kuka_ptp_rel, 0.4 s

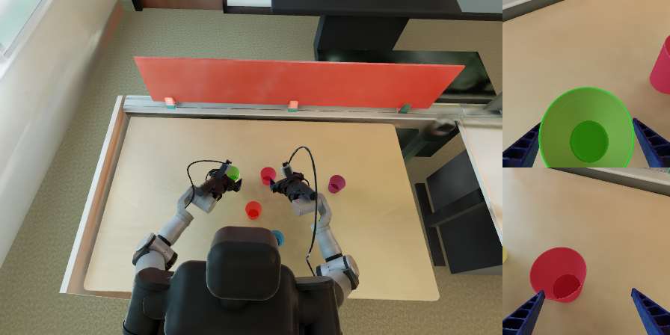R joints -27 -31 17 -86 -40 41 -98, 554 -169 109, 73 37 -57, 45 -89 0, 94. L joints -37 23 -31 -71 31 31 87, 566 56 79, 70 -42 -57, -52 -85 -1, 94. Camera -24 -37 1357, 44 0 -90, 3 -100 1

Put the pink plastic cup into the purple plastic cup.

R: PTP_REL {A1 -1.37, A2 1.31, A3 1.23, A4 0.97, A5 0.19, A6 -0.03, A7 -0.57}
R: GRIP(94.6)
L: GRIP(94.7)
